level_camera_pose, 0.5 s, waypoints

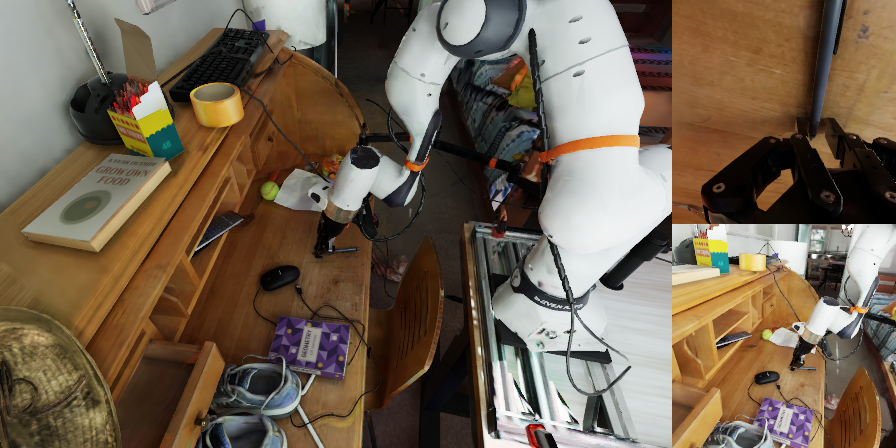R -49 738 606, -33 94 1, 12 5 -99, 26. Camera 925, 0 72 69, 100 0 0
R488685401467594501512505401026

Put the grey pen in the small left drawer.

R487685401467594501512505401000
